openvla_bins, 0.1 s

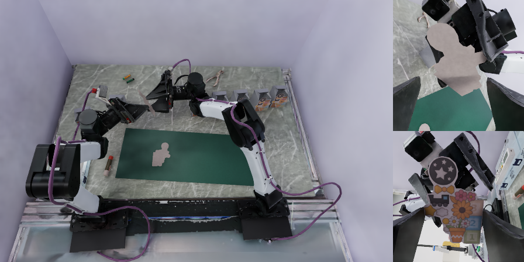R -177 -110 901, -98 8 -17, -11 47 87, 73. L -211 -91 894, 67 -66 35, 51 6 -86, 86. Camera 952, 6 -48 -87

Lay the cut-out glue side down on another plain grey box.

134 130 128 128 128 128 193 119 128 128 122 116 131 252
